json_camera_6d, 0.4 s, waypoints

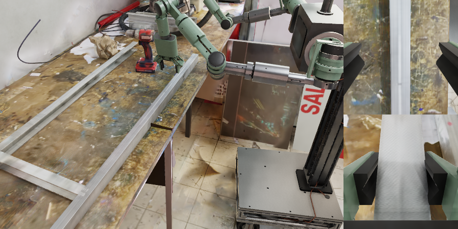R -86 -624 2026, -65 44 62, 33 -57 75, 35. L -8 -211 1457, 11 60 79, 93 22 -30, 67. Base. Head -20 33. Camera 827, 0 -81 -59
{"right": {"position": [-0.086, -0.624, 2.026], "rotation": [-0.684, -0.694, -0.224, 0.334, -0.571, 0.750], "gripper": 0.035}, "left": {"position": [-0.008, -0.211, 1.457], "rotation": [0.352, -0.769, 0.534, 0.929, 0.217, -0.300], "gripper": 0.067}, "base": [0.000, 0.000, 0.000], "head": [-0.348, 0.574]}

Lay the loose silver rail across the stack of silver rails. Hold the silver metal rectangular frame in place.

{"right": {"position": [-0.109, -0.665, 2.079], "rotation": [-0.685, -0.686, -0.245, 0.298, -0.571, 0.765], "gripper": 0.000}, "left": {"position": [-0.011, -0.216, 1.449], "rotation": [0.350, -0.770, 0.533, 0.931, 0.221, -0.292], "gripper": 0.068}, "base": [0.000, 0.000, 0.000], "head": [-0.348, 0.574]}
